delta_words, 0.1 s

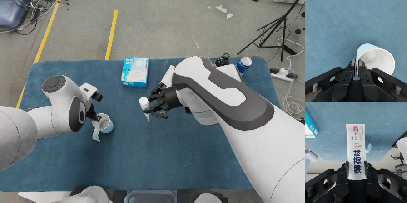R -27 606 232, -77 64 0, 0 -1 -100, 32. L -282 767 233, 4 100 -2, 86 -5 -50, 7. Camera 866, -1 93 38, 100 1 0

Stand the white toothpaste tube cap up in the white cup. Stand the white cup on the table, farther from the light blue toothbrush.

R right 0 tipaway 0 close 32 L right 0 tipaway 0 open 25
